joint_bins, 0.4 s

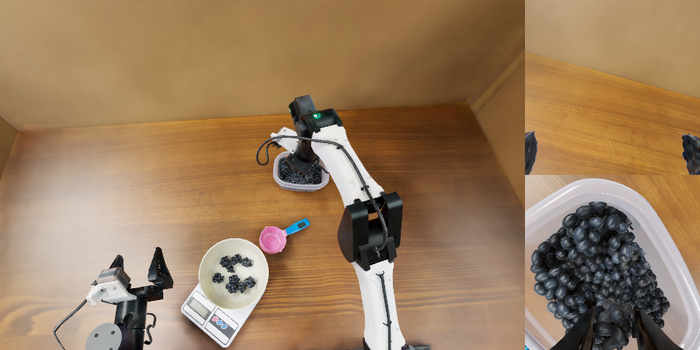R joints 13 140 131 -71 1 -37, 506 -138 96, 18 2 -98, 75 -65 12, 21. L joints 4 2 2 -5 2 -14, 246 259 195, 100 3 -8, 5 -97 25, 88. Camera 71 -4 865, 47 -2 -88, -7 -100 -1

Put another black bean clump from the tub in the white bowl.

131 123 124 127 127 189 56 128 128 128 128 128 128 255
